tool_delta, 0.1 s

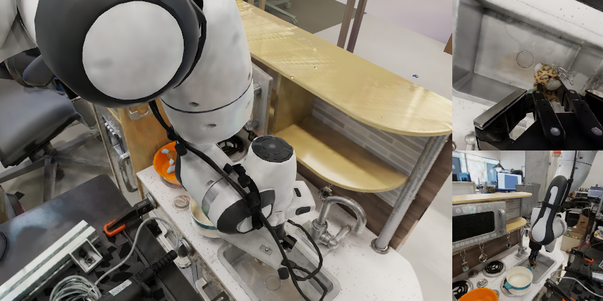R 91 738 442, 4 100 5, -84 1 55, 25. Camera 777, 0 69 72, 100 0 0

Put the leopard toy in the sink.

R491495542501496510475
